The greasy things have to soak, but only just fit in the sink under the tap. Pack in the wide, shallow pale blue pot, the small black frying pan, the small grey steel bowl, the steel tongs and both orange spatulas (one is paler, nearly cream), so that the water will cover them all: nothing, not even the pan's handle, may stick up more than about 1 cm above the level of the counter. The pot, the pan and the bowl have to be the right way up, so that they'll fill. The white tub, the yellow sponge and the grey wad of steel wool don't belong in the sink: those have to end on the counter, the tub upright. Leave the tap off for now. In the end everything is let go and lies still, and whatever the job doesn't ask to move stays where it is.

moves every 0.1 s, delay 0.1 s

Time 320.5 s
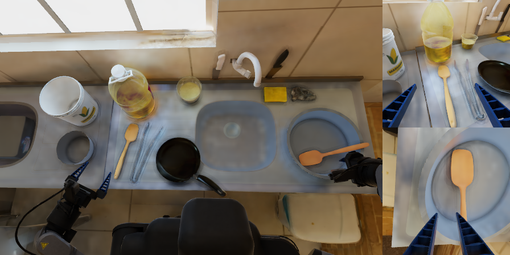C573 R634740279498597525473476593032e614658200 L392723277538527589592500461101e408731177

R504500491501500505500
R503500491501500504500
R503500491501500504500e498494496
R502499494501499503500e497493498
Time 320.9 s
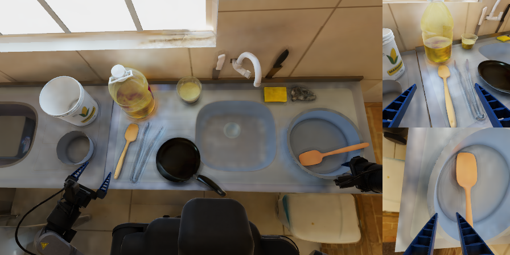C573 R635740275491596526474472593032e613659198 L392723277538527589592500461101e408731177

R504500493500500502500
R502500494501500503500
R502500493
R502500494501500502500
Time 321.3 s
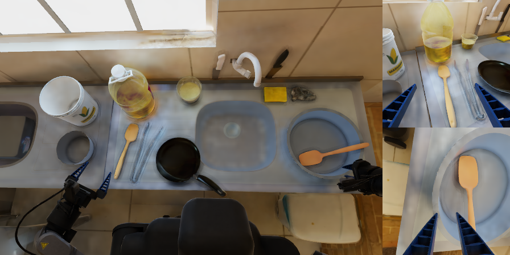C573 R635740273487595527474470592032e613657197 L392723277538527589592500461101e408731177

R501500495501500503500
R502500495
R501499496500500502500e498494502
R500499496e498494502
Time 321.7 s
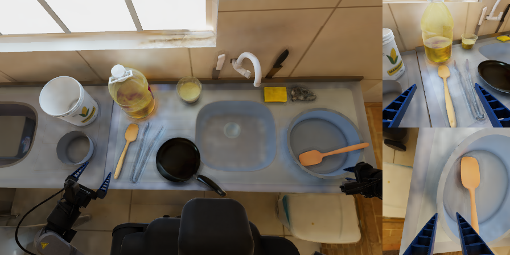C573 R635740270484595528475469592032e613658196 L392723277538527589592500461101e408731177

R503501496500500501500
R501500497501499502500
R501500496
R501500497501500502500
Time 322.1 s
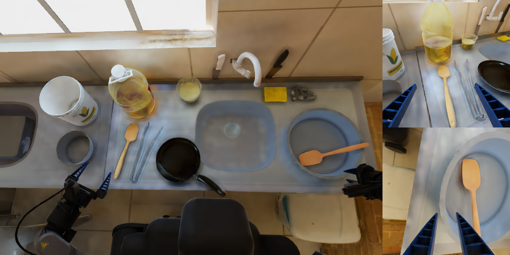C573 R636740269482594528475468591032e612656196 L392723277538527589592500461101e408731177

R501500496
R502500496500500502500e499495502
R500499496e498494504
R501501496500500501500
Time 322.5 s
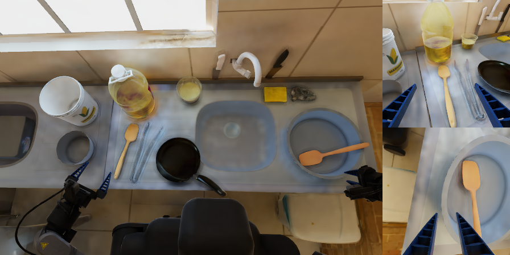C573 R636740268479593529476466591032e612656196 L392723277538527589592500461101e408731177

hold
hold
hold
hold
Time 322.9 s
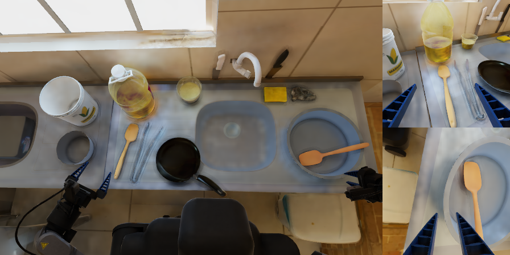C573 R636740267478593529476466591032e612655197 L392723277538527589592500461101e408731177

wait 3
R499505502500500500518
R498511503500500500518
R495513504499499500510
R494512504
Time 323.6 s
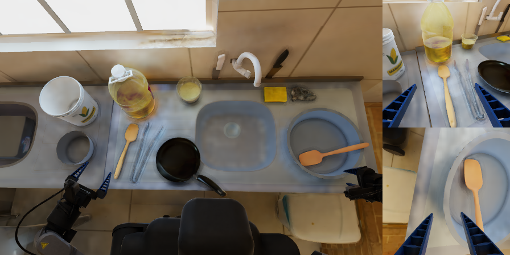C573 R636743268478593530476465591049e612655197 L392723277538527589592500461101e408731177

R495512503
R496511502
R496509502e499496508
R496508502e499495509
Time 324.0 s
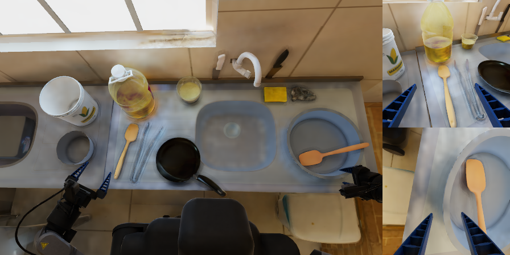C573 R635746269478593530476465591050e613656199 L392723277538527589592500461101e408731177

R497508500
R496508501
R496507502
R496507501
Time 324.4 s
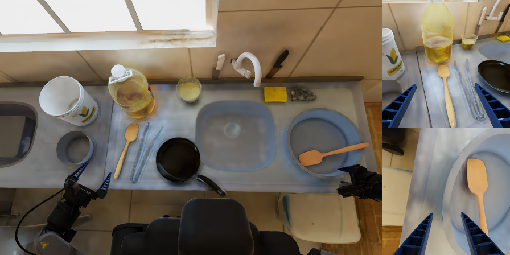C573 R635749270479593529476466591050e613655201 L392723277538527589592500461101e408731177

R497506501
R496505501
R497505501
R497505501e499497507
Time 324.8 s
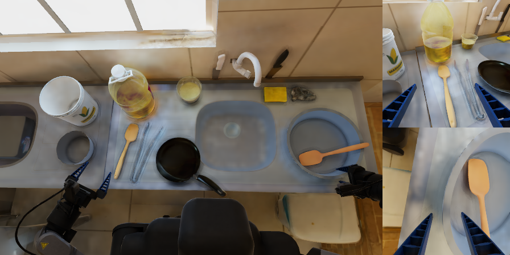C573 R634751270479593529476466591050e613655202 L392723277538527589592500461101e408731177

R497505501e499496507
R498506500
R497505501
R496505502
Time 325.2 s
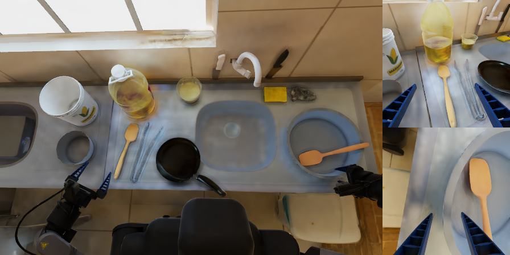C573 R634752271479593529476466591050e613655204 L392723277538527589592500461101e408731177

R497505501
R496505501
R497505501
R497505501
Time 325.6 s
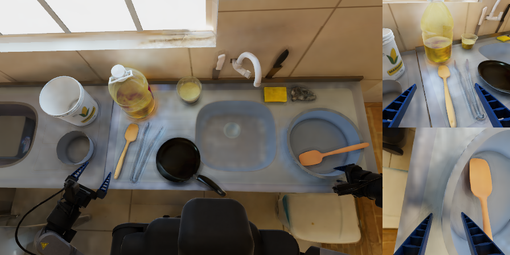C573 R634754271479593529476466591050e613655205 L392723277538527589592500461101e408731177

R497503500
R498502500
R498502500
R498501500
R498501500
R498501500
hold
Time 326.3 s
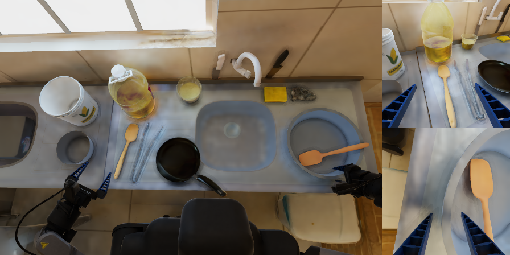C573 R633755271478593529476466591050e613655205 L392723277538527589592500461101e408731177

hold
hold
hold
R500500500500500500460
R500500500500500500460
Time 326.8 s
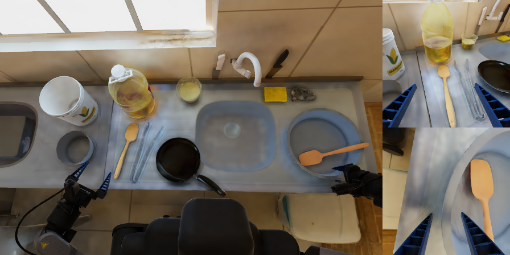C573 R633755271478593529475466591050e613655205 L392723277538527589592500461101e408731177

R500500500500500500465
R500500500500500500484
R500500500500500500488
R500500500500500500488
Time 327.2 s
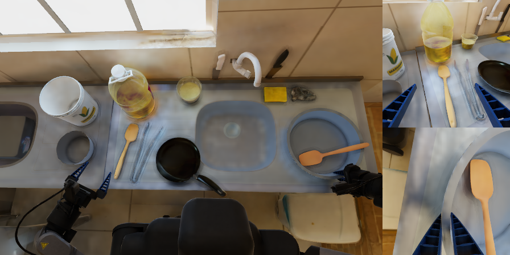C573 R633755271478593529475466591013e613655205 L392723277538527589592500461101e408731177

R500500500500500500488
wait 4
R499494500
R498488499
R498483500
R500481503
R500481503
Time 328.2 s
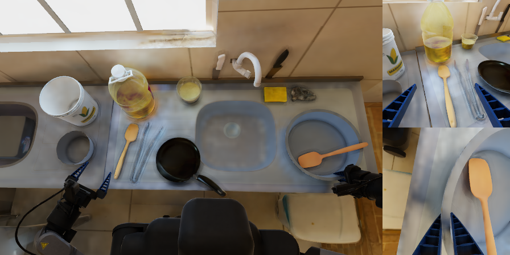C573 R632751270478594527475467591013e613654203 L392723277538527589592500461101e408731177

R500481503
R499481503
R499481503
R500486503
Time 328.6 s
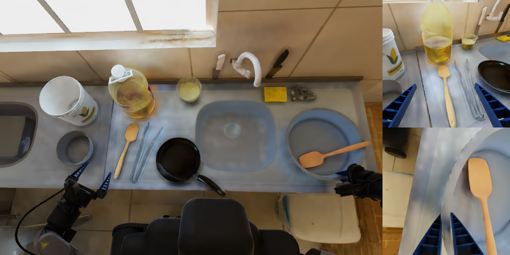C573 R631746270478594527475468591013e612652201 L392723277538527589592500461101e408731177

R501492504
R501495504
R501496504
R502496504
R502496503
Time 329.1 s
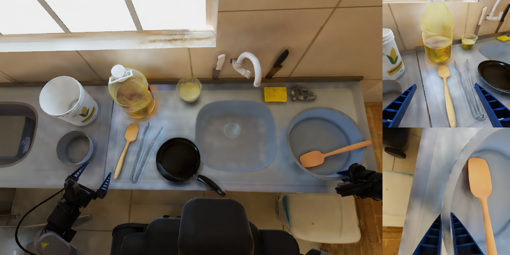C573 R630744270478593528475467591013e611651200 L392723277538527589592500461101e408731177

R501497502
hold
hold
hold
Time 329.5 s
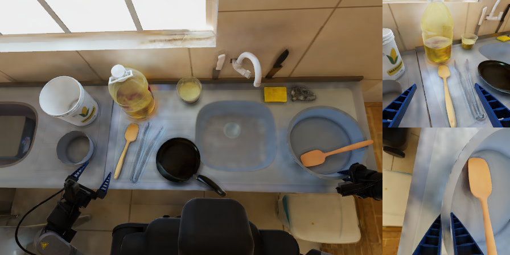C573 R631743270478593529475466591013e611652201 L392723277538527589592500461101e408731177

hold
R490503506500498501490e502503504
R463510521499492504490e505509514
R427518537497483506490e508517530
R397517546497476506490e508521543
R382509545499472504490e504520549
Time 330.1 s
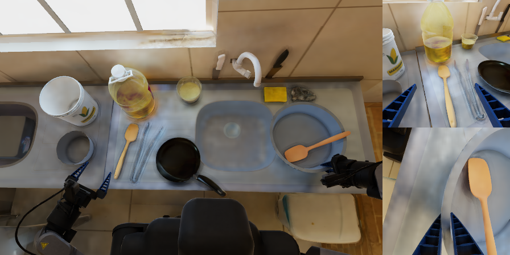C573 R612748281470593522465467588013e613656208 L392723277538527589592500461101e408731177

R381500537502470501490e498517551
R392493526505472500490e493513548
R414490515505478499490e491507539
R447493507504486499490e492503525
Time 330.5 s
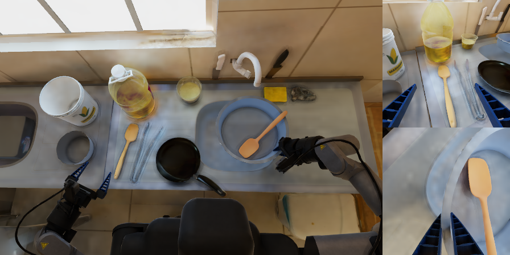C573 R568748296462592512435465568013e613662226 L392723277538527589592500461101e408731177

R478497502502494500490e497501510
R496501500
hold
hold
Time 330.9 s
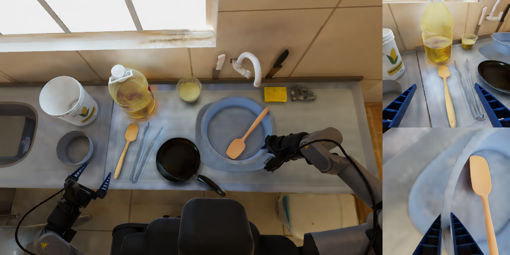C573 R559746297462592511430464562013e612663232 L392723277538527589592500461101e408731177

hold
R499507501
R499512502
R499516501500499499490
R500517501
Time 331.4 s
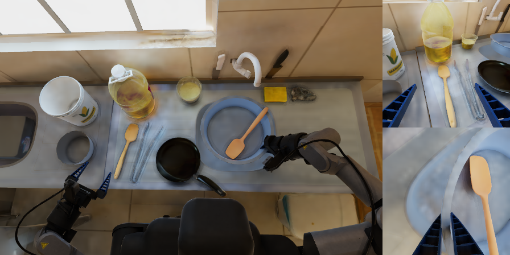C573 R559749298462592511430463561013e612664233 L392723277538527589592500461101e408731177

R499516501
R500516501
R500516501
R500515500500499500490
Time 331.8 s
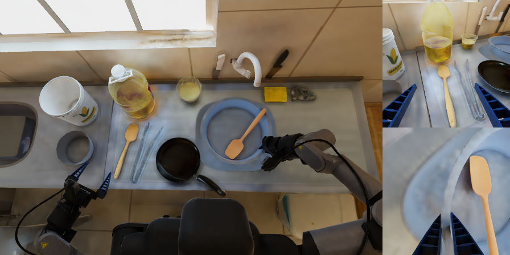C573 R558755299462592511429464561013e611666235 L392723277538527589592500461101e408731177

R499515500
R499516499499500499490
R499516498
R499516498
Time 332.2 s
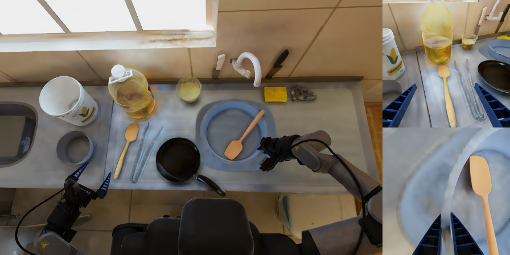C573 R558760299463592511429464560013e611668237 L392723277538527589592500461101e408731177

R500516499499500499490
R500517499
R499516499498500499490
R499514498
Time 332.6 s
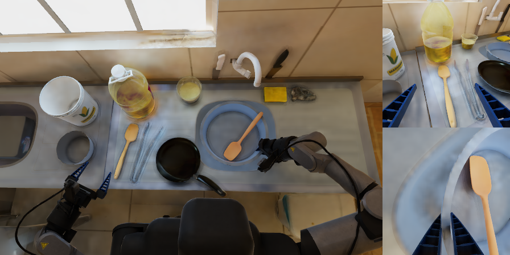C573 R558766299464593510429465561013e610670239 L392723277538527589592500461101e408731177

R499513498499499498490
R499513498
R498512498498500499490
R499510499
